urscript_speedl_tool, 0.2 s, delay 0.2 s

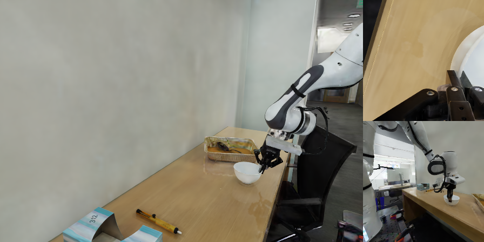R 364 435 889, -27 96 6, -94 -27 18, 5. Camera 499, 0 23 97, 100 -1 0

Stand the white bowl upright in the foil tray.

speedl(in_tool([-0.003, 0.038, -0.132, 0.00, 0.00, 0.00]), a=5)
rq_move(255)
